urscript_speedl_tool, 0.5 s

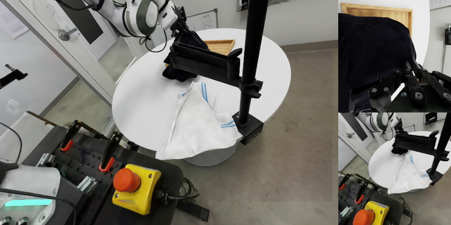R -12 294 723, 36 80 47, 48 -59 64, 10. Camera 451, -25 74 62, 95 32 0

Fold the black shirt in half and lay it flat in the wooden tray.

speedl(in_tool([0.008, 0.102, 0.076, -0.45, 0.04, -0.04]), a=5)
rq_move(254)
